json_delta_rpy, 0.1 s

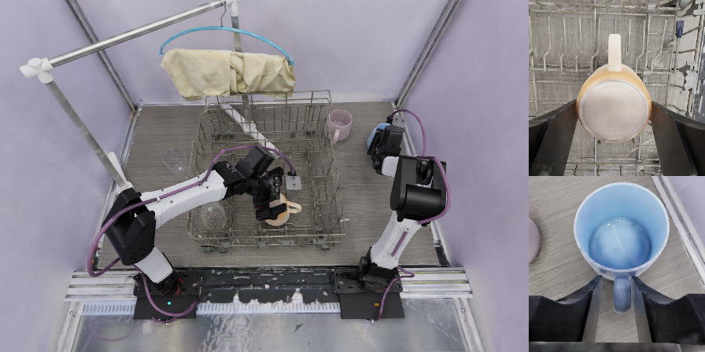R 468 -433 58, 79 -32 -52, -37 -93 0, 37. L 214 -28 130, 2 -65 -76, -100 -3 0, 85. Camera -161 -8 953, 50 1 -87, -1 -100 -2

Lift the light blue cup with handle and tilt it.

{"right": {"position": {"x": 0.4, "y": 1.2, "z": 0.2}}, "left": {"position": {"x": -0.3, "y": 0.3, "z": -0.8}, "grip": 0.49}}
